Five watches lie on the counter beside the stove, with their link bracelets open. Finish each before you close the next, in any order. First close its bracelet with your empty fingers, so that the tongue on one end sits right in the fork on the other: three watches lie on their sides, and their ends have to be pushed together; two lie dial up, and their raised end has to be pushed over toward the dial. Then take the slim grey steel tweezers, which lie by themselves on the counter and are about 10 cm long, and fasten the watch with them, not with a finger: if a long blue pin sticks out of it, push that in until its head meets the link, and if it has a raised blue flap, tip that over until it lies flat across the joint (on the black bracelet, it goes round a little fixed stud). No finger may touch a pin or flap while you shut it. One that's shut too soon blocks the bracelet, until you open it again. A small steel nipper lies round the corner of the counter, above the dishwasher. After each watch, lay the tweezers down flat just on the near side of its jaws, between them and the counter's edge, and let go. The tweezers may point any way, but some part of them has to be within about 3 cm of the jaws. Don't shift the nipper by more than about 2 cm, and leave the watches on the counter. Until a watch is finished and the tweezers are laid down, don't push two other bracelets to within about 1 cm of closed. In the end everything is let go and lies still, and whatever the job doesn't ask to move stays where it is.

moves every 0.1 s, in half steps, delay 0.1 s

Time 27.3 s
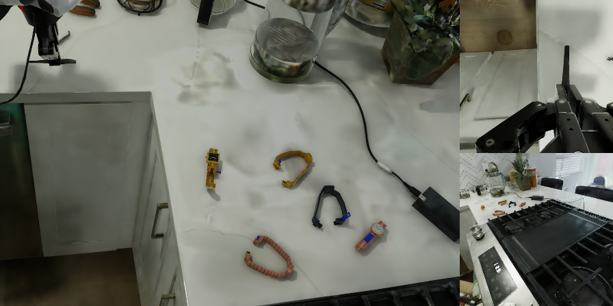C550 R451698450511599504481498598009e437610328

R483510545496508496491
R502500532498510496491
R514494523498510496491
R519490517498512496491
R519490515498512496491
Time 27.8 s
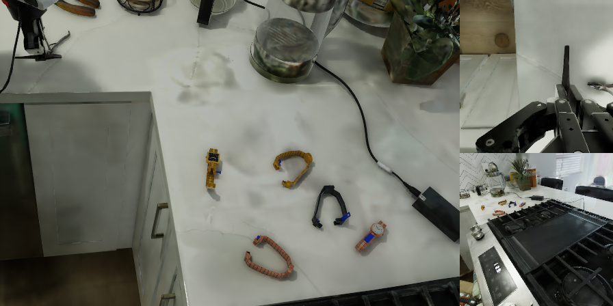C550 R445702455512599503479500598009e435618334

R519492513498512496491
R517492515500508496491
R509490517502506498491
R503488514
R497488510
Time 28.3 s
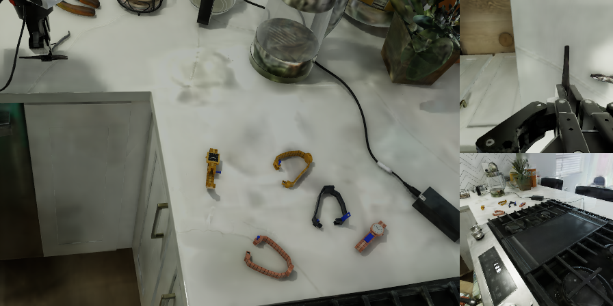C550 R448702456513599501484501599009e436620335

R496490504
R496494500
hold
R500500496
R500502496
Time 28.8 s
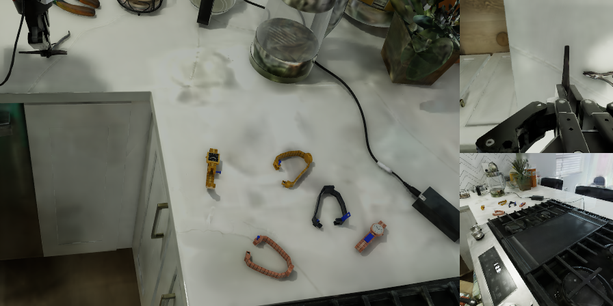C550 R447701457513599502484500599009e436621336

R502502496
R502502496
R502502496
R502502496
R502502496
R500500496
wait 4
R487508507
R471520514
R465532519
R464544523
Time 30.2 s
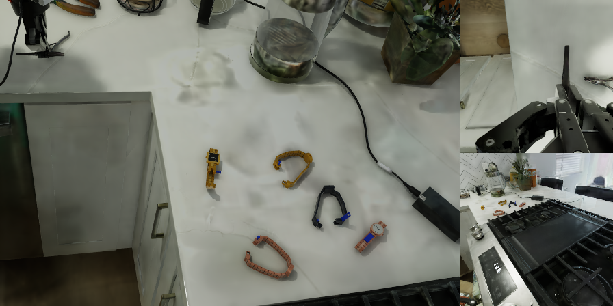C550 R445702457512599501484501599009e436621336

R478550526
R488550527504500494491
R496542528506500494491
R498532526506500496491
R498524524506500496491
